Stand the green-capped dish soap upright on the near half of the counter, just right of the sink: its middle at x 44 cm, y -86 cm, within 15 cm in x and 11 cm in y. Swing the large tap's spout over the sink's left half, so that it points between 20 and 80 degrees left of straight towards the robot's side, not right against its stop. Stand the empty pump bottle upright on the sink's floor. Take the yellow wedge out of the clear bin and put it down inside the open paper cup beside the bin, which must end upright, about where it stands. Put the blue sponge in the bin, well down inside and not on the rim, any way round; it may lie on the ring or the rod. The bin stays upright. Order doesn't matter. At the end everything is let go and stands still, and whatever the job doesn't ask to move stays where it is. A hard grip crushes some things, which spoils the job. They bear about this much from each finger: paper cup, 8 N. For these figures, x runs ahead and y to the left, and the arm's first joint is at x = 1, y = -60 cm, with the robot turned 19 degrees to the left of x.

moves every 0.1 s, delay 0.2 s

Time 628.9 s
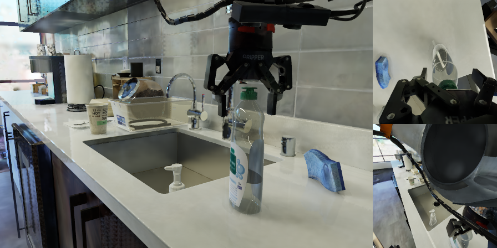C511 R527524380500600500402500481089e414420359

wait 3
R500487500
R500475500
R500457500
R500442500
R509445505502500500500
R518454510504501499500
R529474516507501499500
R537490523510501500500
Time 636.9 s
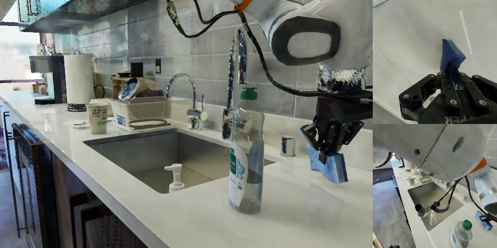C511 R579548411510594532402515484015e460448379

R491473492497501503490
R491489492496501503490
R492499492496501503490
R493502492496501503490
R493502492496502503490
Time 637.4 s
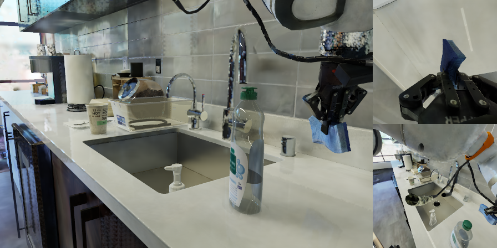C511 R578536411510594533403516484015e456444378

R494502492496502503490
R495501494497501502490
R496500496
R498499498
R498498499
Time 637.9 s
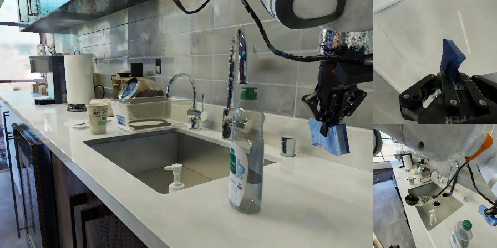C511 R577536410508595530402513485015e456443378

R499498500
R499498500
hold
hold
hold
hold
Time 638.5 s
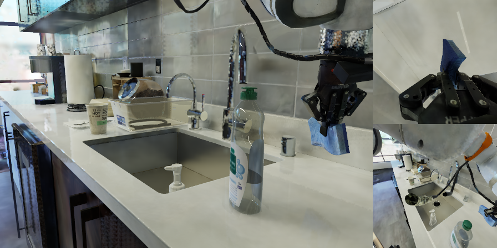C511 R577536409508595529402513485015e456443378

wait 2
R489499507501502500490
R479498513501504501490
R469496521502506501490
R463493526502507500490
R460493527502508499490
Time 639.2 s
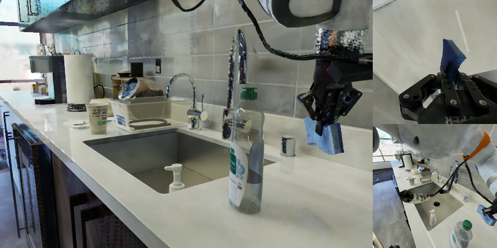C511 R574536411507595530402511486015e454442378

R457493526502508499490
R456493524502509499490
R456493522502509500490
R457492522502509499490
R458492523502509499490
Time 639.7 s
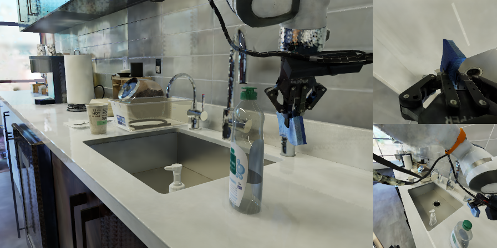C511 R558534423508595532400509496015e442433378

R459492524502509499490
R459492525502509499490
R460492526503509499490
R461492526503509499490
R462491526503509499490
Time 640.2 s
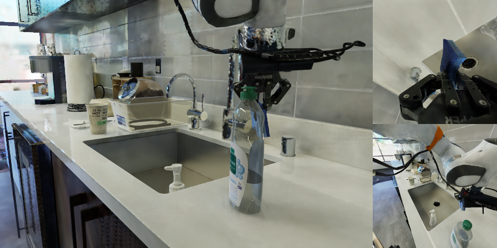C511 R542531433509594533400507507015e432427376

R463491526502509499490
R464491527502509499490
R465491528503509499490
R466491530503510499490
R467491529503510498490
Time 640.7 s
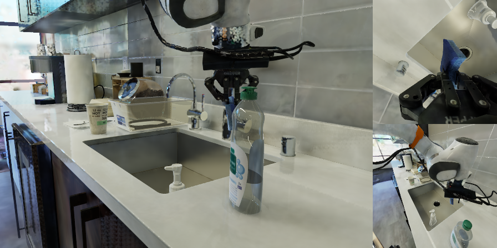C511 R527529444510593534402505517015e423423373

R468491530503510498490
R468491531503510499490
R469490532503510499490
R470490533503510499490
R471490534503510499490
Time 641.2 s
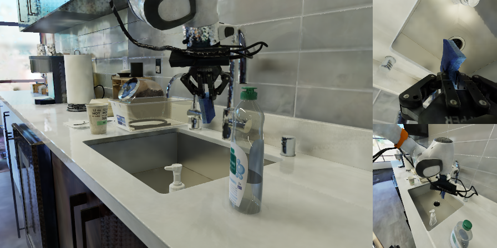C511 R513527456513593535404503528015e416421371

R472491535503510499490
R473491536504510499490
R474491536504510499490
R475491537504510500490
R475491538504511500490
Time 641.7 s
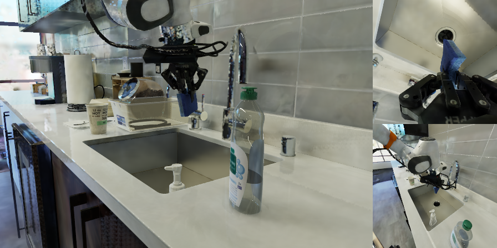C511 R501525468515592536407501538015e413421371

R476491539504511500490
R477491540504511500490
R478491542504510500490
R479491544504510500490
R481491547505510500490
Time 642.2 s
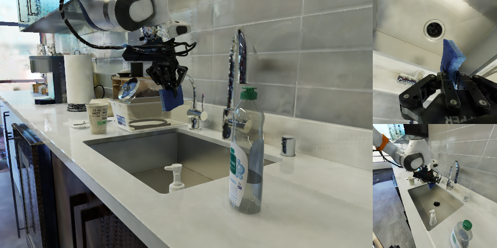C511 R488523482519591536413498550015e411421372

R482493549505510501490
R483495551505510501490
R483496553504510501490
R484496554504510501490
R483497555504509502490
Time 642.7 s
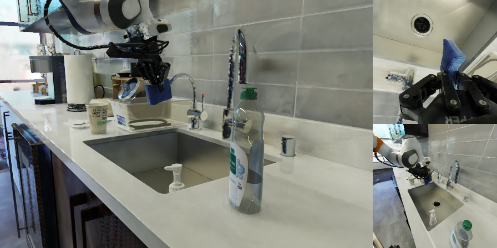C511 R478520494522590537419496559015e410421375

R483497555504509502490
R484498555503509502490
R484498555502508502490
R484499555502508502490
R485499557502508502490
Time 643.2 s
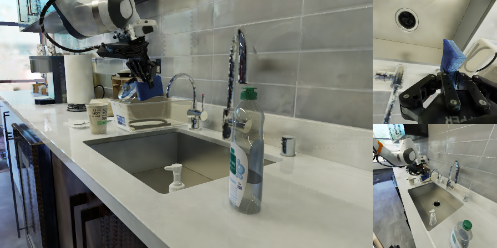C511 R468519510525589538426492567015e412423382

R485501557502508502490
R486501558502507502490
R488503559501507502490
R490503560501506502490
R491504561501506501490
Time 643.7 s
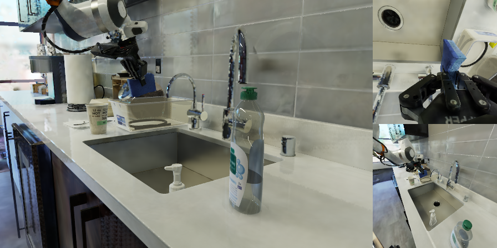C511 R460517526527588538432489573015e414427392

R494506562501504501490
R497508563501503500490
R500509563
R502513563
R504516563
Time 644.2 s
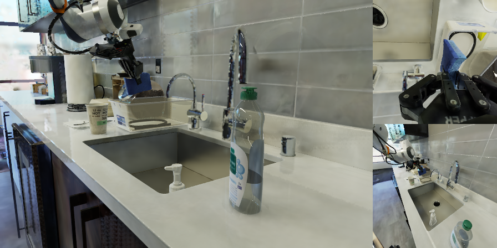C511 R454518545528588538436488575015e416436406

R506524560
R509530558
R512538551
R514543546
R516548539
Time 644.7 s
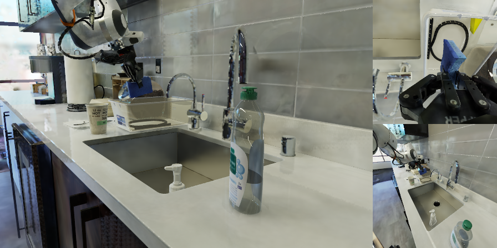C511 R454523560528588538436488576015e418447419

R517548533
R516544528
R513535524
R511528522
R510523521
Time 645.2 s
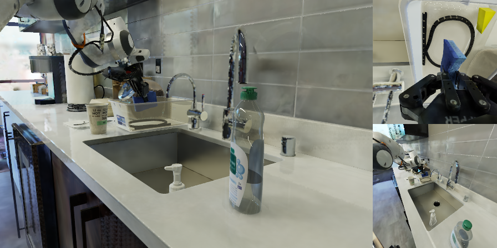C511 R458539569528589537437488577015e420462429

R509520519
R508519517
R507518515
R506514512
R506513511
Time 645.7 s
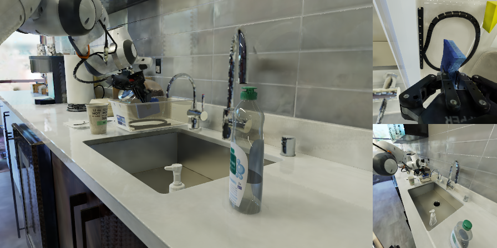C511 R460546572528589537438488577015e421470433

R506513511
R507513511
R506514510
R505512509500499500531
R504510508500499500531
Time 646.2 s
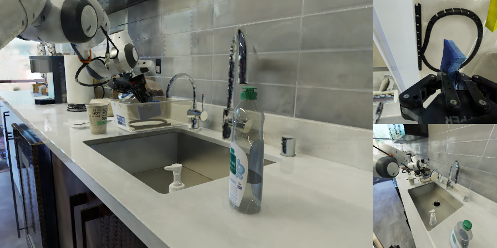C511 R461549574528588538437487577015e421474434

R504508506500499500530
R503507505500499500521
R503507504499499500512
R503507504
R502507504
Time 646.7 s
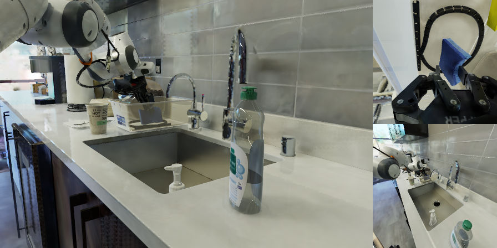C511 R461550575529588538437487577044e421476435

R501505504
R500503503
hold
hold
hold
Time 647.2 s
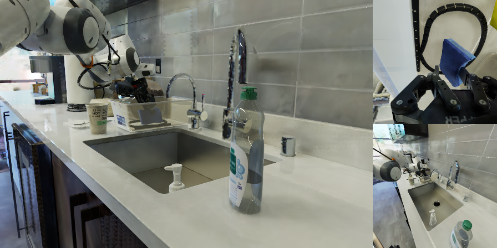C511 R462551577528588538437488576046e421480436

hold
hold
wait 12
R496489494
R493478489
R487467485500500502500
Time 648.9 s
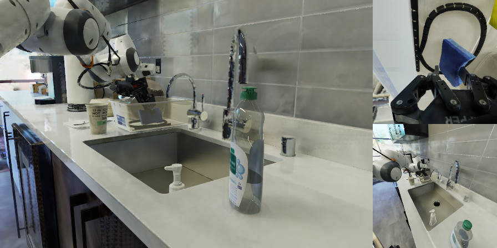C511 R462551577528588538437488577046e421479436

R482460482501500504500
R471467486501498511485
R462478490502497518485
R458491495502495523488
R460500499502494525500
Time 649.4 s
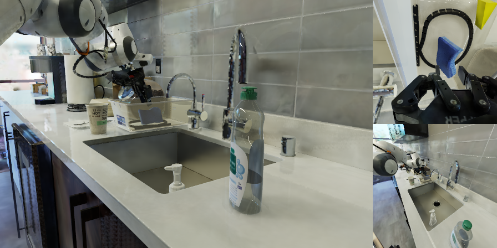C511 R457541574523589538437484576038e421470433

R473502500501495519500
R477503503502496517500
R478503506502497516500
R477504509503497516500
R483503509503497513500
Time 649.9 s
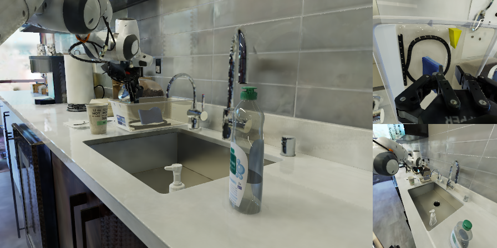C511 R444540573498592540440467573030e425467430

R488502510503498512500
R492500510502498510500
R493499510502499510500
R494499511503499509500
R494499512503499509500
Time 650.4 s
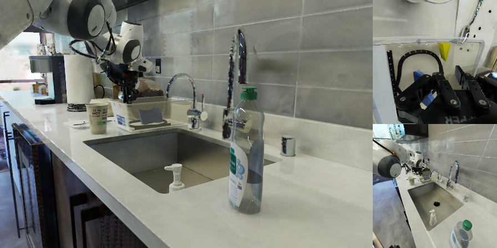C511 R436542573482590540443457570030e427469430

R496499511503499508500
R499499510503500507500
R501498510503500505500
R503498509502500504500
R504497508502501503500
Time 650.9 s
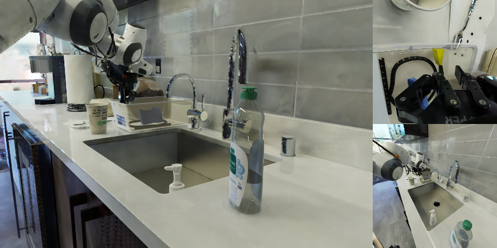C511 R433542574475588540445453569030e428471431

R504497508502501503500
R505497508502501502500
R505497508502501502500
R505498506
R504499504
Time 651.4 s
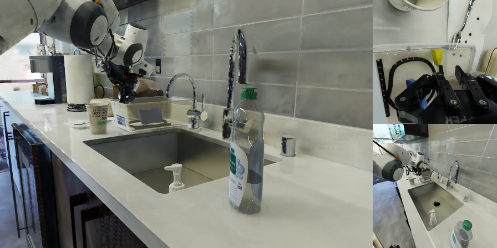C511 R433542575473587541446451569030e428473431

R502500502
hold
hold
hold
hold
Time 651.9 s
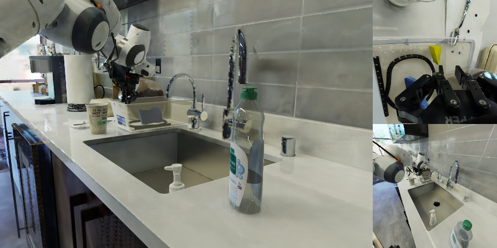C511 R434542576472586542448449568030e429475432

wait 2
R496511501499501500500
R492522502498503501500
R489535503498505502500
R489545505498507502500
R493543506499506501500
R498538505500505500500
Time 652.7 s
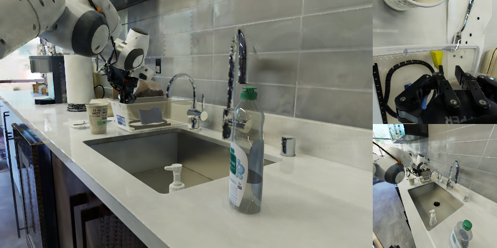C511 R431547576471586541449450570030e429477433

R501526505501505500500
R504516505501504499500
R504507505501504499500
R503502505501504499500
R503500505502503499470
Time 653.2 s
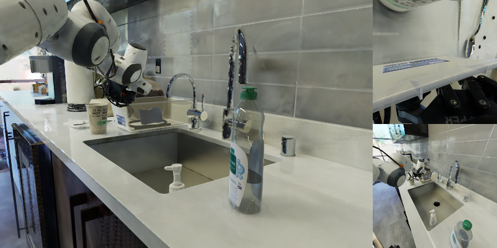C511 R430560576470587540451450572030e428482434

R503501505501503499470
R503501505501503499473
R503500504501503499476
R502500504501503500476
R501499503501502500476
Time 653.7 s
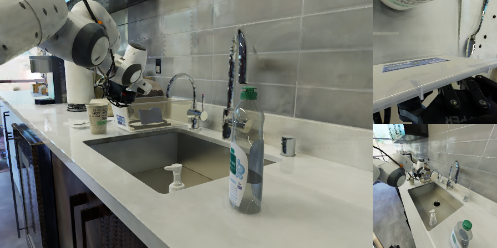C511 R430560577472587541451450572024e428482434

R505488497
R509478492
R515459481
R520443471
R521432460
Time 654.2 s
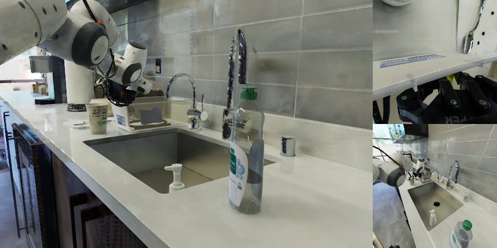C511 R431557578472586543452449571024e428480434

R518428452497499500490
R502438446494497499490
R486450444491495497490
R470468445489494494490
R460481447487493492490
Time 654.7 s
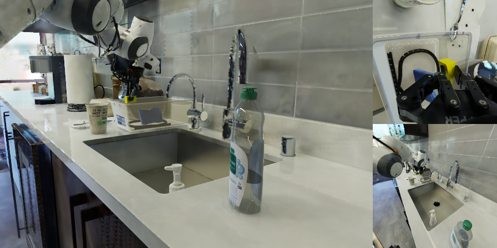C511 R440533570474586544453449572024e431464426

R459490449485494491490
R462496450483493487490
R468498453482493485490
R479500462486495487490
R484501467487496488490
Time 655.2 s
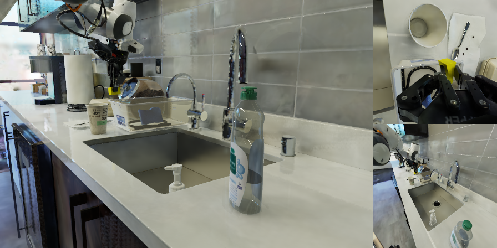C511 R425525557478593529442464573024e425451420

R489502470488496488490
R491503472488496488490
R492501476489496490490
R495499482492497492490
R498498485493498493490
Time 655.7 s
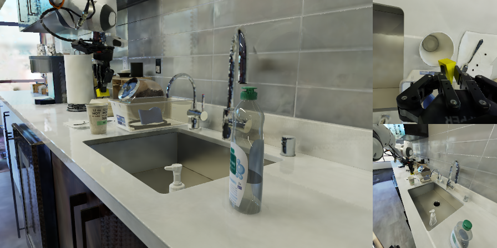C511 R417526548488598513434482573024e418448420

R499499487494498493490
R499499487494498493490
R498500488494498493490
R497500488493498493490
R498500490494498494490
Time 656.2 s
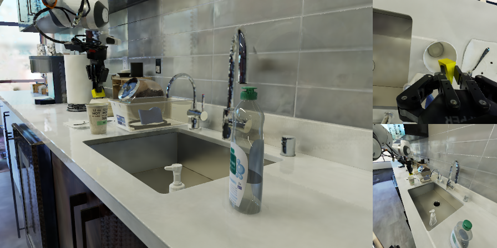C511 R413526544494600506430492571024e415448420

R500500493496499495490
R502501496497499496490
R504502497498500497490
R505502497498500498490
R505502497
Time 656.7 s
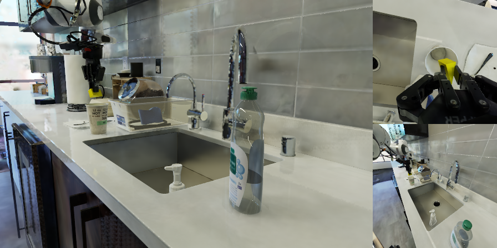C511 R412526542498600502429497570024e413448421

R504501497
R503501498
hold
hold
hold
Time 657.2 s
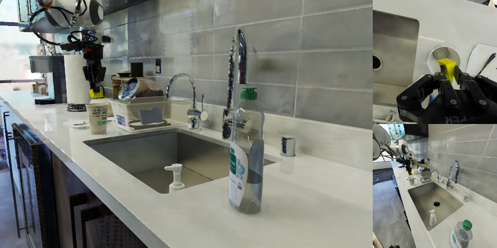C511 R413526541499600501429499570024e413449421

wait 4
R501512499
R502523499
R503535499
R503540500
R503539500
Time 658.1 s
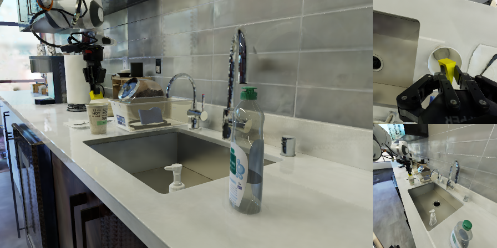C511 R413529541499600499429500570024e413450422

R503533499
R503525499
R503519498
R503515498
R503512498
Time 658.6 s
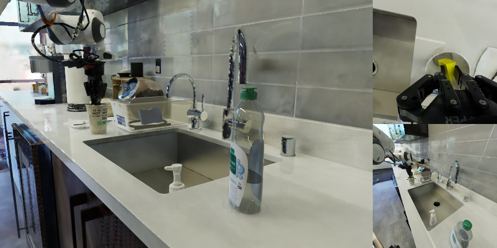C511 R413542542499600499428500570024e414453424

R503510498
R503510498
R503511498
R503512499
R503510499
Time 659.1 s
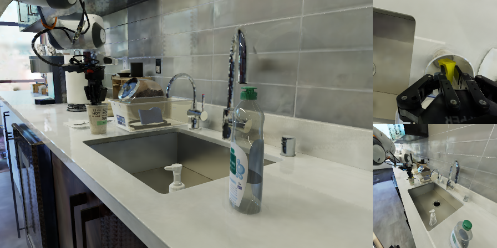C511 R413546541499600499428500570024e415454425

R503507499502500499514
R503504499502500499507
R503502498502500499507
R502501498
R502501498
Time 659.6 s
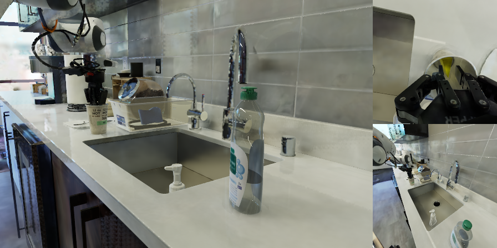C511 R413548542499600499428500570030e415454425

R502501497
R502500496
R501500495
R500500496
R500499497
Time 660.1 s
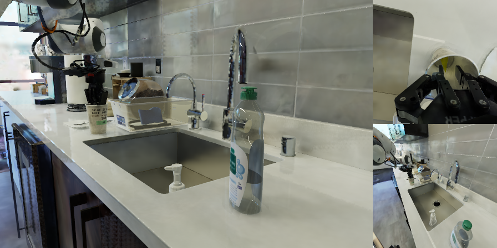C511 R414548542500600501428499570031e415454425

hold
hold
hold
hold
hold
